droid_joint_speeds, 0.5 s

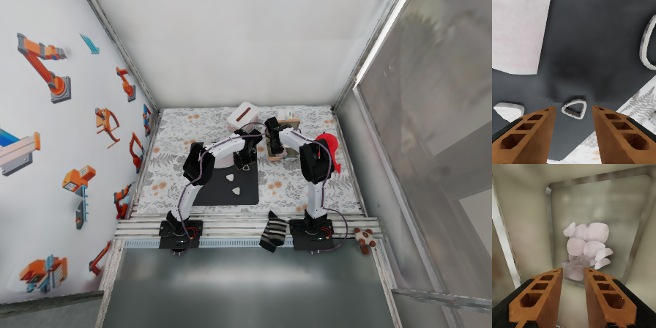R joints 22 116 84 -42 12 105, 423 -173 44, 32 -10 -94, -95 -9 -31, 26. L joints -44 131 108 -66 -2 -72, 324 2 28, 0 1 -100, 48 -88 -1, 48. Camera -177 -15 954, 48 1 -88, -1 -100 -2

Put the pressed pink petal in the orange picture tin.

[0.00, 0.00, 0.00, 0.00, 0.00, 0.00, 0.75, 0.00, 0.00, 0.00, 0.00, 0.00, 0.00, 0.52]
